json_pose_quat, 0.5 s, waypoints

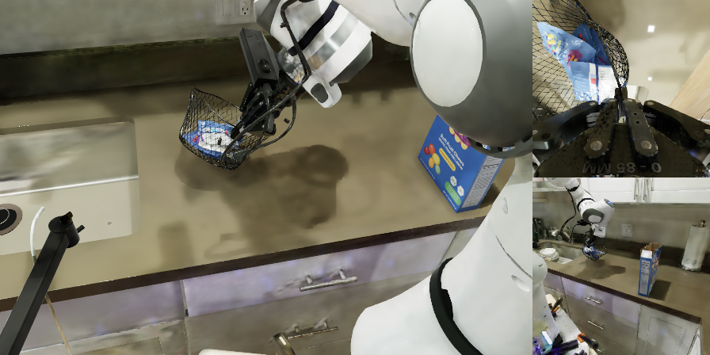R 440 307 159, -11 58 -80, -95 -30 -10, 4. Camera -235 218 734, 70 3 -71, 9 -100 5
{"arm": {"position": [0.440, 0.307, 0.159], "rotation": [0.219, -0.776, 0.548, 0.223], "gripper": 0.004}}

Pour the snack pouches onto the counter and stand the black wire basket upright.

{"arm": {"position": [0.472, 0.339, 0.169], "rotation": [0.245, -0.619, 0.661, 0.347], "gripper": 0.001}}
